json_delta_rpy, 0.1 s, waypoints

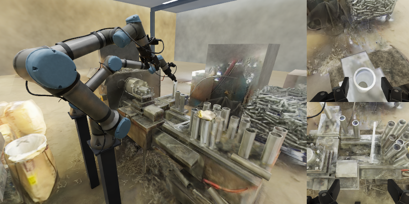R 370 -334 1352, 49 2 -87, 1 -100 -1, 88. L 912 -45 1147, 60 -22 -77, -34 -94 0, 64. Camera -240 -1058 1496, 60 71 -37, 76 -64 0

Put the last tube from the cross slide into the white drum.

{"left": {"position": {"x": 4.5, "y": -1.7, "z": -9.2}, "rotation": {"roll": 0.1, "pitch": 0.0, "yaw": -0.1}}}
